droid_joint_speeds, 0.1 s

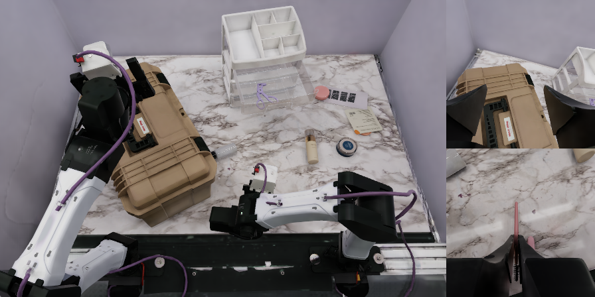R joints 79 100 59 -57 58 96, 173 -69 61, 80 -25 -54, -26 -96 6, 5. L joints -19 59 68 -15 -28 -13, 343 264 384, 98 16 -8, 17 -97 18, 87. Camera -165 41 952, 49 -1 -87, -2 -100 0

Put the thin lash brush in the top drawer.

[0.01, -0.01, 0.00, -0.03, -0.02, 0.06, 1.00, 0.00, 0.00, 0.00, 0.00, 0.00, 0.00, 0.00]
